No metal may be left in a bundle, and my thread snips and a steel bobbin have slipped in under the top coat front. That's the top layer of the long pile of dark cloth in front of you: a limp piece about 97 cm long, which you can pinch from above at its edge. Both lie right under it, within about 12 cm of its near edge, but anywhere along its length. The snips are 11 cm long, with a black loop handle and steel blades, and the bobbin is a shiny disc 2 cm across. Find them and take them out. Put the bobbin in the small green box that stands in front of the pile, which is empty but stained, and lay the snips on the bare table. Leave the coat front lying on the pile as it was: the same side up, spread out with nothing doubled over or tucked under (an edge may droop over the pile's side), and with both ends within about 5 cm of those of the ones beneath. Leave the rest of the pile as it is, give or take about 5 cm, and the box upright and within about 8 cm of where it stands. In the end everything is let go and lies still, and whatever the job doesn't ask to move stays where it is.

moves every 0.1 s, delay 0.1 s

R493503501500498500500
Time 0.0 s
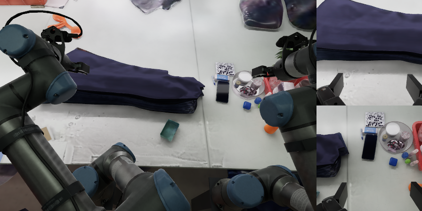C559 R600647371503588547600500494087 L418648375501588547600502495088

R486507501500496500500
R467516503501490501495
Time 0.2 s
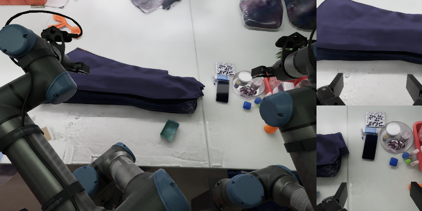C559 R599648371503588547600500495087 L418648375501588547600502495088

R453523505501486501495
R438530507502481502491
